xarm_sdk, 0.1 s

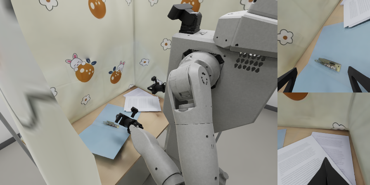R 443 -240 150, 93 0 -37, 1 -100 1, 0. L 392 161 132, 86 -36 -37, -52 -54 -66, 89. Camera -117 661 830, 49 -66 -56, -80 -60 0
right.set_servo_cartesian([443.0, -239.7, 150.3, 178.1, -68.1, 2.3])
right.set_gripper_position(0)
left.set_servo_cartesian([392.3, 160.8, 131.6, -119.4, -40.6, -92.7])
left.set_gripper_position(844)

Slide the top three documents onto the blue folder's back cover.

right.set_servo_cartesian([443.0, -240.0, 150.3, 177.8, -68.1, 2.6])
left.set_servo_cartesian([390.2, 152.3, 135.3, -118.4, -38.0, -96.3])
